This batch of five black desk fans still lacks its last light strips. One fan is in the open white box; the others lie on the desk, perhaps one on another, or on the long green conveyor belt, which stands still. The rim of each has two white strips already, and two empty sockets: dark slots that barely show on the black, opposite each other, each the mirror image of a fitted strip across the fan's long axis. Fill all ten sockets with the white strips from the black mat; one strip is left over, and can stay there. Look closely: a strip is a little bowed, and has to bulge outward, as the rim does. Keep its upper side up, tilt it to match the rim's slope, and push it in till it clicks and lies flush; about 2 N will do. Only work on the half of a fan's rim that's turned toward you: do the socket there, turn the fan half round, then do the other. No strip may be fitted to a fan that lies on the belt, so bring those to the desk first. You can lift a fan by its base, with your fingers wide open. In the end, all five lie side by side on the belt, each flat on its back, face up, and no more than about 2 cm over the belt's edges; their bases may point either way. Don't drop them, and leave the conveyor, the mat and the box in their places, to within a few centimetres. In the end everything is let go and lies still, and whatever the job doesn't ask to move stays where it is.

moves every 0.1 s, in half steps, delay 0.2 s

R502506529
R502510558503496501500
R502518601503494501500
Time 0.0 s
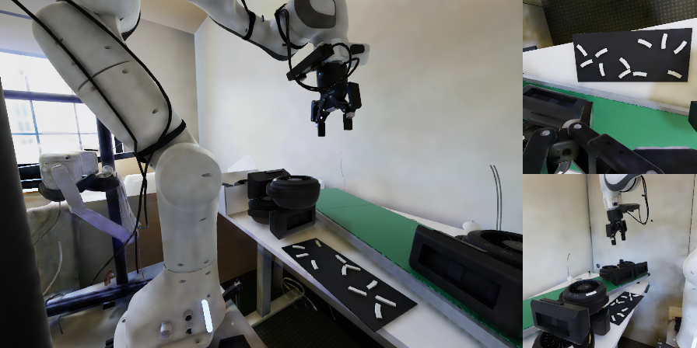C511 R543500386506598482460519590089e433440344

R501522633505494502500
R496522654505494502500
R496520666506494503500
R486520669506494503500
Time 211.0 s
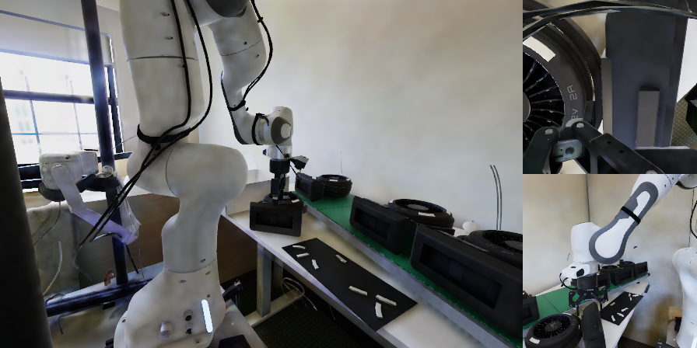C511 R516562441499600502467501406082e464435354

R619470391495560498460
R616486381495562498461
R612494379495562498470
R601512378495560498481
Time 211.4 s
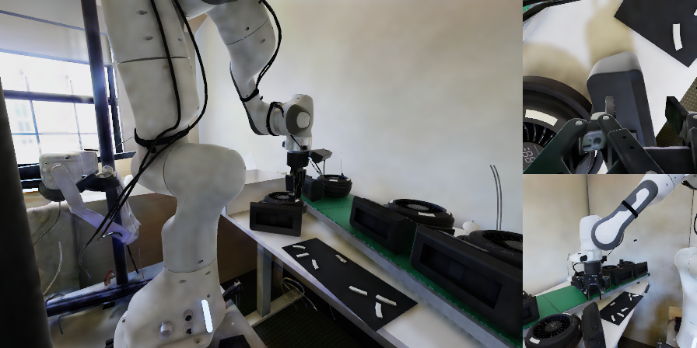C511 R532557427499600503442502418042e462435348

R594526379495560498490
R584554385495558498500
R578578388494554497500
R563600401494548497500
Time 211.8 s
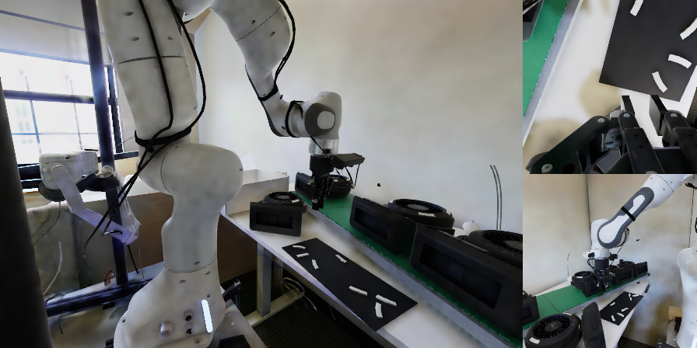C511 R547559409499600503421501439022e464436348

R553608413495542498500
R537606437496534500500
R528598455496526500500
R518584474496516500500
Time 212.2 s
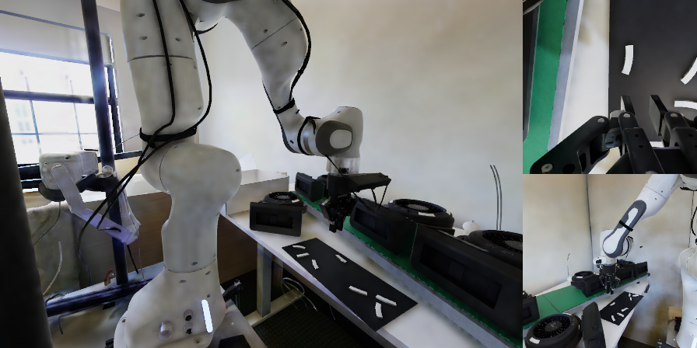C511 R555573395500600502409501458022e471436354

R511570487497508499500
R507552492
R505536497
R504520503
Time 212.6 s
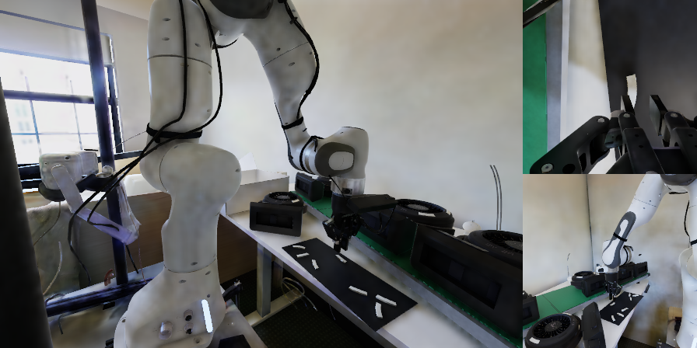C511 R557585391500600500407500464022e479438362

R503510505
R503504505
R503502505
R503500505
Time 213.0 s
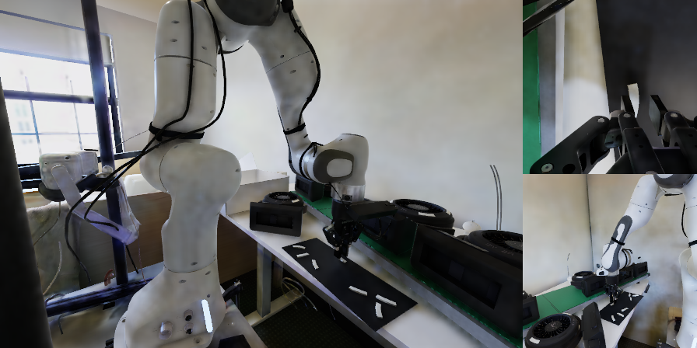C511 R557587391500600500407500464022e481439365

R503500505
R502502504
hold
hold
hold
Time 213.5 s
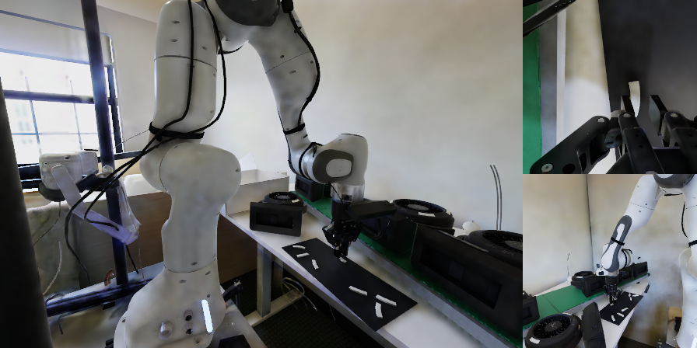C511 R557587392500600500407500464022e481439365

hold
hold
hold
hold
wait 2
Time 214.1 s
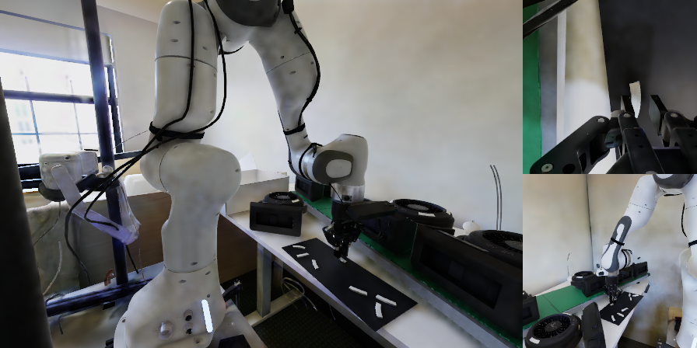C511 R557587392500600500407501464022e481439366

R500502500
R501506502
R501510502
R503512501
R503514501
R502514499
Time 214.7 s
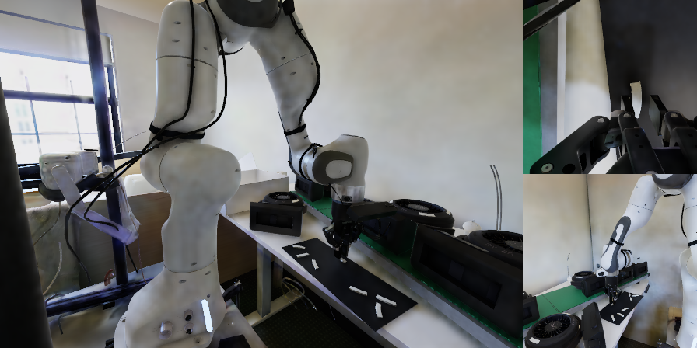C511 R557588392500600500407500464022e482440366

R502512499
R502510499
R503506501
hold
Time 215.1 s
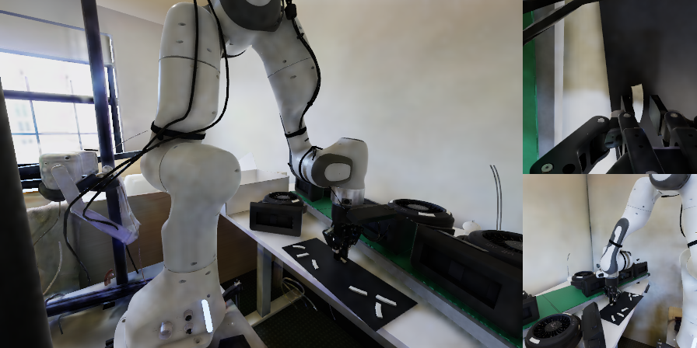C511 R557590392500600500407500464022e483440368

hold
hold
hold
hold
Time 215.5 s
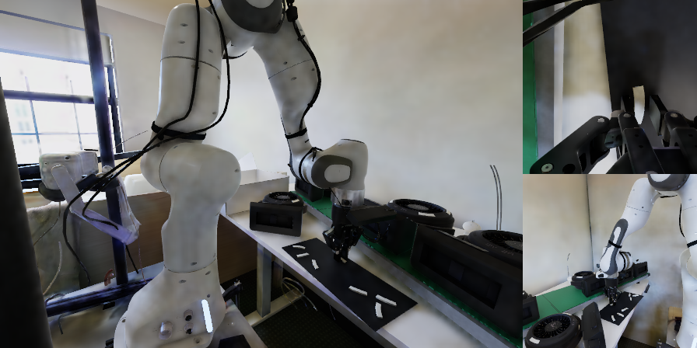C511 R558591392500600500407500464022e483441369

R500498500500498500478
R500498500500498500478
R500498500500498500481
R499500498500500500489
R499500498500500500489
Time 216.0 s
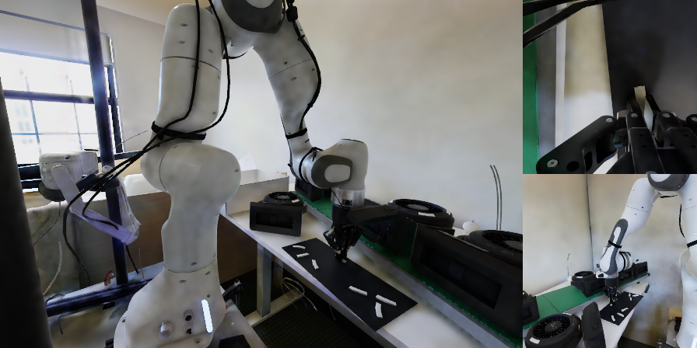C511 R558590392500600500407500463011e483440368

R499500498500500500489
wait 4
R498486501
R498472501
R492444511
R484420522
R470396546
R455382565502506499490
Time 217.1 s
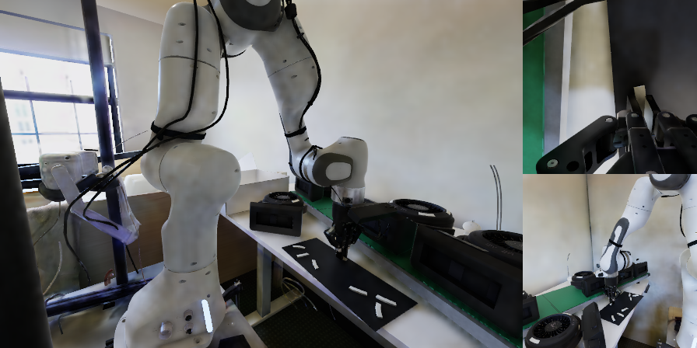C511 R558587393501600500408501462011e480439365

R439378589502506499490
R427380605503506496490
R419390611502506495490
R417400612501506493490
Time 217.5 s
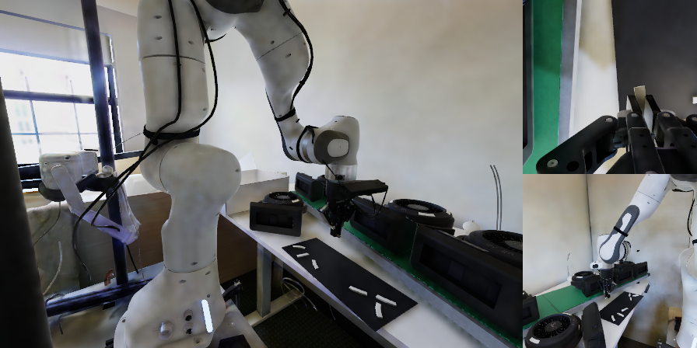C511 R553571405502600501407502462011e471436356

R413422612500506491490
R411440613501508488490
R405464614501508486490
R401480616502508483490
